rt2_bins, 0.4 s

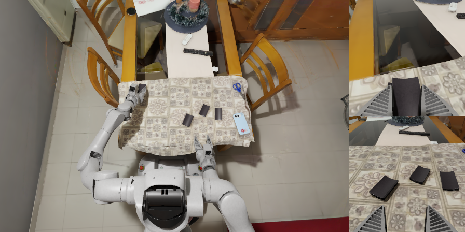R 290 -191 104, 82 6 -57, 7 -100 -1, 64. L 651 203 54, 75 -14 -65, -18 -98 1, 43. Camera 23 -36 1333, 31 1 -95, 0 -100 -1

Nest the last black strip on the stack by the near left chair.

0 128 128 128 128 128 128 116 128 131 123 129 127 128 133
